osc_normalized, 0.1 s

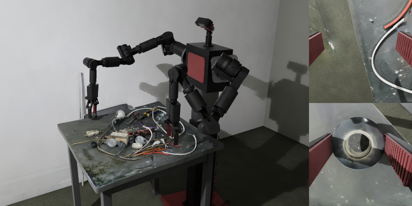R 675 -246 47, 8 -1 -100, -60 -80 -4, 63. L 372 453 132, -1 -3 -100, -3 -100 3, 86. Camera 939 1739 850, -32 -88 -34, -94 34 0

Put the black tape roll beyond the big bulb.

[0.000, 0.001, -0.012, 0.000, 0.000, 0.000, -0.31, 0.000, 0.000, 0.000, 0.000, 0.000, 0.000, -1.00]
